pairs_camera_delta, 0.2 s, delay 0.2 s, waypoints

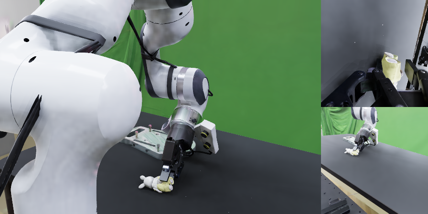R 16 198 896, -31 80 -52, -23 -59 -77, 40. Camera 488, 0 -95 -30

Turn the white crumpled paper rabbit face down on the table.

position x=+7 y=-5 z=+17 rotation rx=+20.3 ry=+2.6 rz=-7.9 grip=+1
